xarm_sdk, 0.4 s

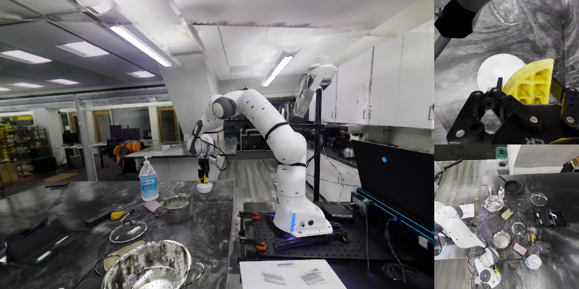R 449 -479 104, 1 -1 -100, 24 97 -1, 73. Camera 225 740 540, 10 -98 -15, -99 -9 -5
arm.set_servo_cartesian([449.1, -479.0, 103.5, -179.6, 0.7, 165.9])
arm.set_gripper_position(732)

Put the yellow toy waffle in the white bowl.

arm.set_servo_cartesian([459.5, -502.0, 98.4, -179.8, -0.5, 162.2])
arm.set_gripper_position(338)
